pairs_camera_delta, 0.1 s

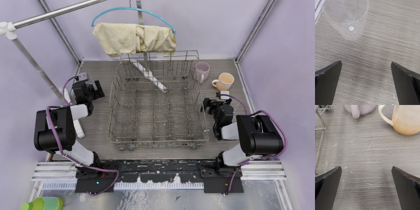R 311 -16 921, 0 -71 70, 100 3 2, 89. L -385 -81 948, -22 -54 81, 96 -26 8, 89. Camera 856, -1 -50 -87

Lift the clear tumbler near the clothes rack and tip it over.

L: position x=-36 y=-29 z=+3 rotation rx=-1.7 ry=-3.7 rz=-2.5
